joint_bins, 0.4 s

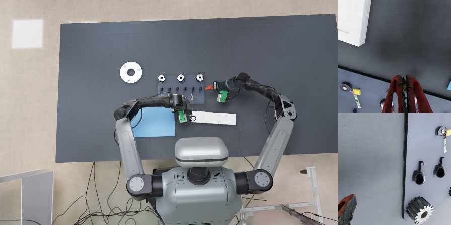R joints 23 141 -89 4 -56 -132, 488 -161 72, 1 49 -87, 2 87 49, 84. L joints -20 163 -75 23 78 85, 385 23 46, 0 -19 -98, -13 97 -19, 4. Camera 170 116 1482, 13 -1 -99, -4 -100 0

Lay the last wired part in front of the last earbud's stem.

130 122 133 130 127 127 255 128 136 115 125 118 144 0
